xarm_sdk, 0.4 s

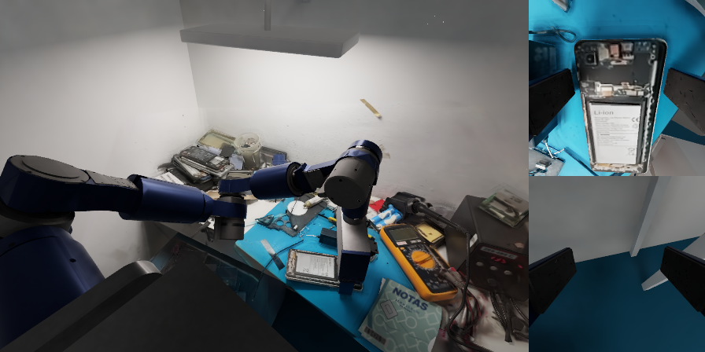R 570 -401 -212, 75 -2 -66, 0 -100 3, 86. L 457 118 19, 8 -6 -99, -86 -51 -4, 86. Base. Head 41 38. Camera 101 37 526, 59 53 -61, 66 -75 -1
right.set_servo_cartesian([570.0, -401.1, -212.5, 177.4, -48.7, 2.0])
right.set_gripper_position(850)
left.set_servo_cartesian([457.0, 118.4, 19.5, -177.5, -5.4, -59.7])
left.set_gripper_position(850)
base.move(0.0, 0.0, 0.0)
head.move(41.2, 37.8)

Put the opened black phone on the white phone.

right.set_servo_cartesian([570.0, -401.1, -212.4, 177.4, -48.8, 2.0])
left.set_servo_cartesian([456.7, 119.1, 27.7, -177.6, -5.2, -59.8])
left.set_gripper_position(841)
